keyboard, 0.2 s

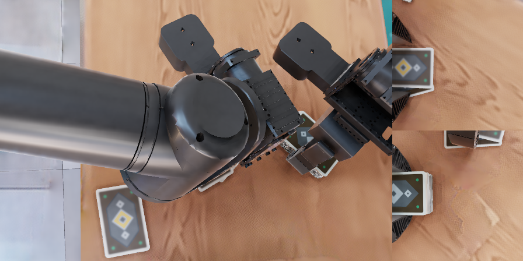R 294 672 183, 0 100 0, 66 0 75, 53. L 143 689 168, -1 100 -1, 85 1 52, 68. Camera 696, 19 94 28, 98 -19 0

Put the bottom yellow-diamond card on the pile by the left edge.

R> x6 L> x18
